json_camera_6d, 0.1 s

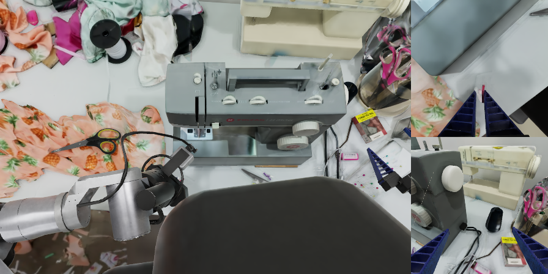R 425 10 667, -44 -76 47, 89 -44 12, 103. L -75 121 793, 27 -1 96, 76 62 -20, 14. Camera 850, 0 -26 -97
{"right": {"position": [0.425, 0.010, 0.667], "rotation": [-0.118, -0.475, -0.872, 0.888, -0.443, 0.121], "gripper": 0.103}, "left": {"position": [-0.075, 0.121, 0.793], "rotation": [0.596, -0.783, -0.176, 0.757, 0.622, -0.202], "gripper": 0.014}}

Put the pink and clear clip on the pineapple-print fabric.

{"right": {"position": [0.425, 0.010, 0.667], "rotation": [-0.118, -0.475, -0.872, 0.888, -0.443, 0.121], "gripper": 0.103}, "left": {"position": [-0.131, 0.107, 0.793], "rotation": [0.558, -0.800, -0.219, 0.786, 0.595, -0.170], "gripper": 0.000}}
